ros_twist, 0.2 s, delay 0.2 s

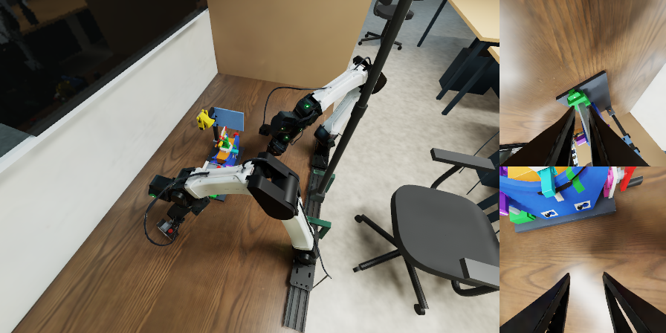R 224 -104 101, 49 12 -86, -6 -98 -17, 45. L 414 191 98, 19 -46 -87, 88 -32 36, 18. Camera 117 508 782, 19 -59 -79, -95 -31 0

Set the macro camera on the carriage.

right_twist: {linear: {x: -0.034, y: -0.135, z: -0.004}, angular: {x: -0.01, y: 0.31, z: -0.38}}
right_gripper: {position: 0.049}
left_twist: {linear: {x: 0.008, y: 0.041, z: -0.007}, angular: {x: 0.13, y: -0.33, z: -0.31}}
left_gripper: {position: 0.029}
